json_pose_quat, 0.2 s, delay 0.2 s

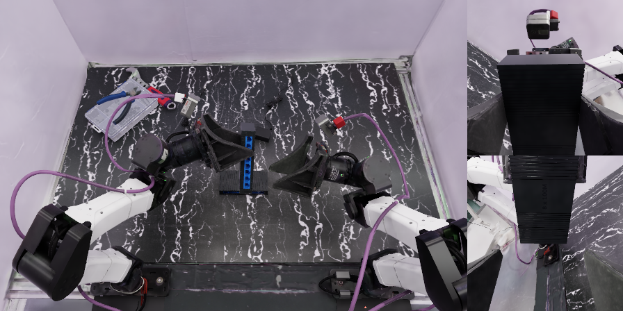R 188 -59 252, 12 98 19, 77 2 -64, 86. L 229 10 305, 25 -93 26, -77 -3 64, 65. Camera -171 13 959, 50 3 -87, 1 -100 -3
{"right": {"position": [0.188, -0.059, 0.252], "rotation": [0.678, -0.595, -0.231, -0.365], "gripper": 0.086}, "left": {"position": [0.229, 0.010, 0.305], "rotation": [0.675, 0.583, -0.176, 0.417], "gripper": 0.065}}

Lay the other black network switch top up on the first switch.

{"right": {"position": [0.190, -0.034, 0.257], "rotation": [0.677, -0.600, -0.230, -0.360]}, "left": {"gripper": 0.024}}
